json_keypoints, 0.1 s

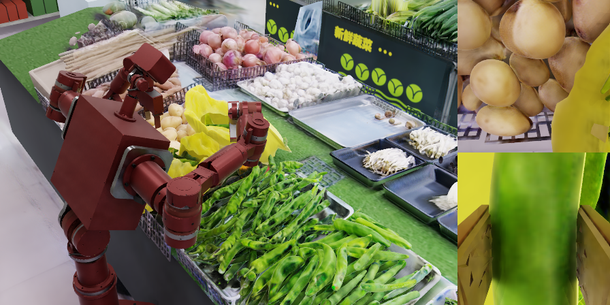R 566 156 195, 44 58 -69, -36 -59 -72, 28. L 339 406 186, 2 -1 -100, -2 -100 1, 74. Camera -503 -1267 1295, 49 67 -56, 81 -59 0
{"right": {"points": [513.8, 86.6, 277.8, 575.1, 170.2, 212.7, 557.9, 141.7, 177.8]}, "left": {"points": [336.6, 407.4, 305.7, 338.1, 358.8, 186.4, 339.8, 452.8, 185.1]}}

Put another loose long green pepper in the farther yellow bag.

{"right": {"points": [513.5, 86.6, 263.8, 575.8, 166.5, 196.8, 563.4, 144.6, 169.5]}, "left": {"points": [336.6, 407.4, 305.8, 338.2, 358.8, 186.5, 339.9, 452.8, 185.2]}}
